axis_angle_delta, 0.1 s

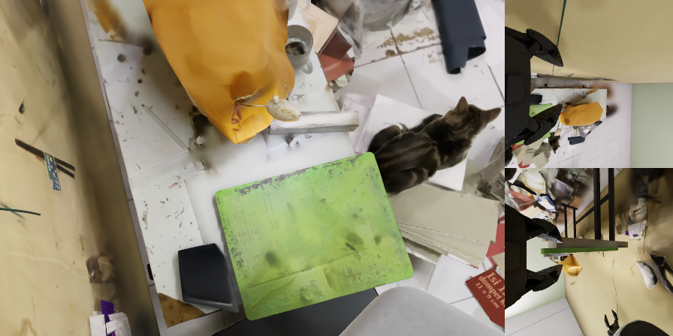R 90 -225 16, 88 47 4, -3 -3 100, 57. L 485 228 660, 57 -9 -82, -16 -99 0, 92. Camera 212 38 1029, 23 -11 -97, -45 -89 0

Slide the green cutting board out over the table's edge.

right position: 0.4 0.2 -0.5; rotation: 0.08 -1.00 0.02 1.7; gripper: 5.8
